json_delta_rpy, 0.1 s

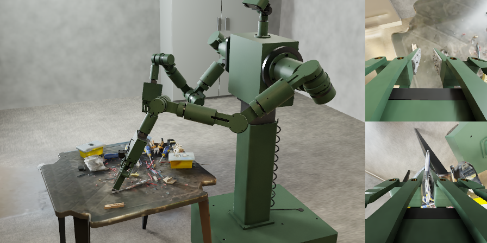R 434 -368 77, 21 22 -95, -73 69 0, 8. L 725 225 79, 45 -10 -89, -22 -97 0, 28. Camera 992 1674 860, -32 -88 -34, -94 34 0

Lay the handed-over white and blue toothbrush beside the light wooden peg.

{"right": {"grip": 0.01}, "left": {"position": {"x": -22.3, "y": -32.6, "z": 7.5}, "rotation": {"roll": -0.2, "pitch": 0.9, "yaw": -8.0}, "grip": 0.35}}
